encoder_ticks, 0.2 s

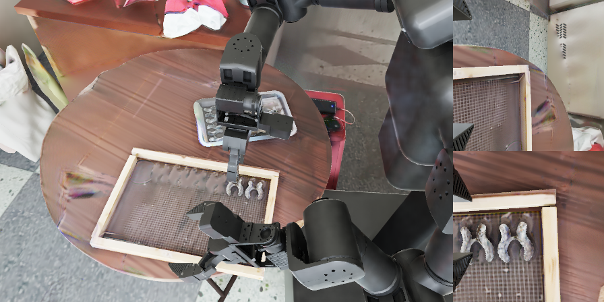R joints -73 -33 92 -105 18 -6 84, 367 -25 53, 0 0 -100, 16 99 0, 60. L joints 3 8 5 -146 -1 82 -17, 480 222 133, 80 -14 -59, -17 -99 2, 108. Camera 347 520 846, 5 -61 -79, -100 -8 0
1218,1668,3093,855,2254,1981,3006,60,2082,2138,2106,392,2041,2981,1859,108

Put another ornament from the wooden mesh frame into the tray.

1198,1698,3113,887,2245,1956,2998,59,2082,2138,2106,392,2041,2981,1859,108
